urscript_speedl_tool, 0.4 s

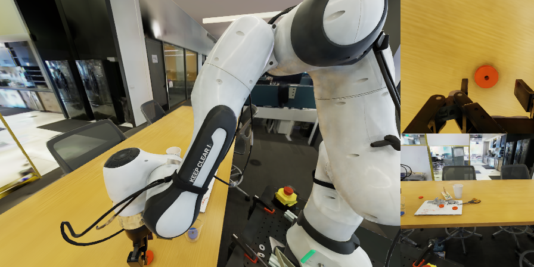R -164 510 237, 0 100 -1, 6 -1 -100, 58. Camera 565, 0 43 90, 100 0 0

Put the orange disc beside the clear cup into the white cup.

speedl(in_tool([0.001, 0.001, 0.001, 0.00, 0.00, 0.00]), a=5)
rq_move(77)
